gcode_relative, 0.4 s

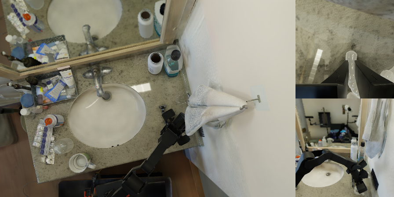R 278 -425 15, 10 -36 -93, -96 -29 1, 5. Camera 358 -273 1400, 7 -2 -100, -24 -97 0

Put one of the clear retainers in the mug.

G91 G1 X-3.2 Y4.6 Z26.1 A0.0 B0.0 C0.0 S0.0
